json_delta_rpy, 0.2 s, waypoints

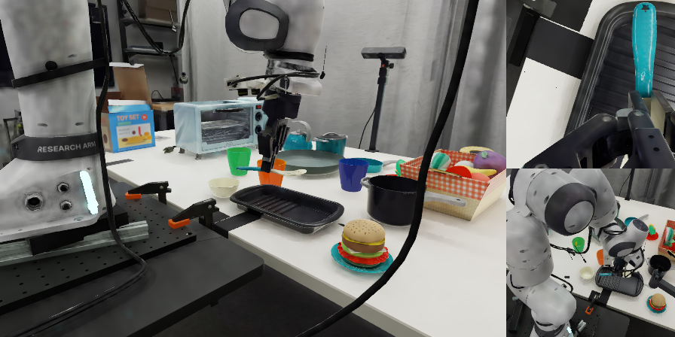R 343 -152 112, -8 19 -98, 92 39 0, 12. Camera -133 -615 296, 66 70 -28, 73 -68 0

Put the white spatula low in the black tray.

{"arm": {"position": {"x": -4.5, "y": -29.7, "z": -34.1}, "rotation": {"roll": 0.1, "pitch": 0.6, "yaw": -4.1}, "grip": 0.00}}
